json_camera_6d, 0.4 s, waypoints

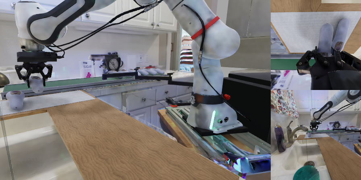R -462 -25 747, -17 88 44, -81 13 -58, 58. Camera 237, 0 -97 -22
{"arm": {"position": [-0.462, -0.025, 0.747], "rotation": [0.563, 0.453, -0.691, -0.808, 0.128, -0.575], "gripper": 0.058}}

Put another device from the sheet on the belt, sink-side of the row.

{"arm": {"position": [-0.449, -0.048, 0.732], "rotation": [0.580, 0.423, -0.696, -0.800, 0.133, -0.585], "gripper": 0.018}}
